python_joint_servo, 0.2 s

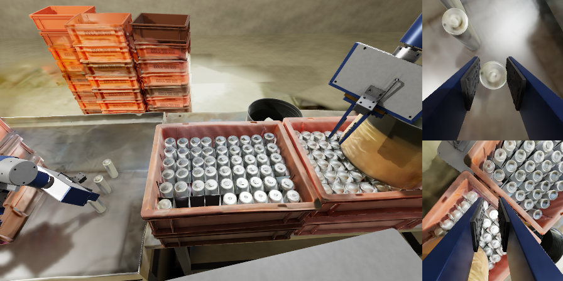R joints 21 34 7 -91 118 106 -81, 379 -356 411, -6 27 -96, 82 56 11, 16. L joints -108 -80 109 -104 -22 97 15, 555 329 79, 27 -23 -93, -64 -77 0, 30. Torso joints 548. Base. Head -12 46. Camera 118 -11 721, 69 -14 -71, -20 -98 1
right.servo_j([0.364, 0.597, 0.121, -1.596, 2.059, 1.843, -1.412])
right.gripper.move(0.016)
left.servo_j([-1.879, -1.403, 1.895, -1.818, -0.389, 1.700, 0.265])
left.gripper.move(0.030)
torso.move(0.548)
base.move(0.000, 0.000, 0.000)
head.move(-0.201, 0.798)

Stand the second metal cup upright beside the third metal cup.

right.gripper.move(0.015)
left.servo_j([-1.874, -1.403, 1.895, -1.816, -0.387, 1.690, 0.269])
left.gripper.move(0.024)
base.move(0.000, 0.000, -0.001)
